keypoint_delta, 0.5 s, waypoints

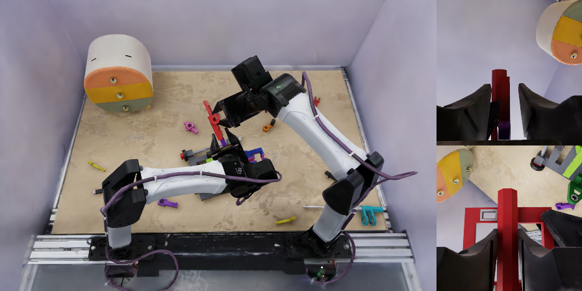R 3 681 473, -42 83 37, 42 54 -73, 24. L 13 732 439, -17 41 89, -90 29 -31, 35. Camera 966, 0 87 49, 100 0 0

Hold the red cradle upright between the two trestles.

R501500500508512482488486517 L501502500530490511466510489
